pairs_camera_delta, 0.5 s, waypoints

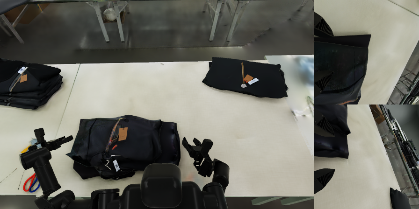R 200 218 1194, -24 -47 85, 92 15 35, 66. L -585 219 1255, 39 -23 89, 88 -20 -43, 67. Camera 1277, -3 -57 -82

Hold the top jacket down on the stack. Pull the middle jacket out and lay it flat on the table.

R: position x=-43 y=+47 z=+13 rotation rx=-11.9 ry=-1.6 rz=+3.5 grip=-1 | L: position x=-7 y=+4 z=+4 rotation rx=+0.0 ry=+0.5 rz=-0.8 grip=-1
